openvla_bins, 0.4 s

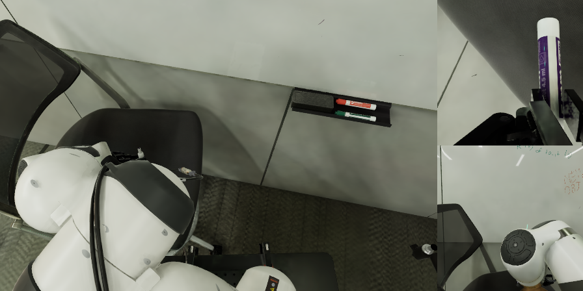R -241 43 1004, 51 -6 86, -82 -35 46, 17. Camera 992, 1 -46 -89

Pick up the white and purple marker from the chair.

128 128 129 180 127 146 0
